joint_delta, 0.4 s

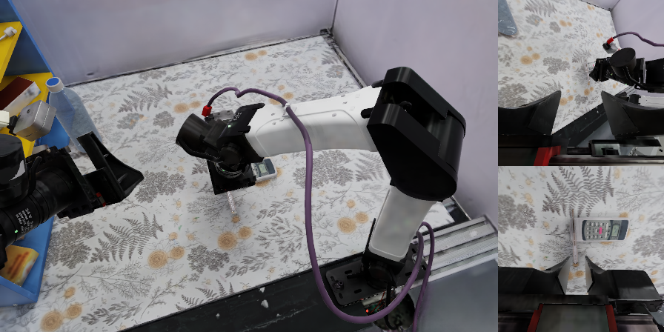R joints 47 96 62 -38 21 46, 257 -82 57, 47 -5 -88, -4 -100 3, 30. L joints -37 48 48 -29 1 -33, 217 116 232, 69 -53 -48, -29 -82 49, 84. Camera -137 3 702, 55 -17 -82, -31 -95 0

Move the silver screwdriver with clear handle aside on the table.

R507490492505487495499
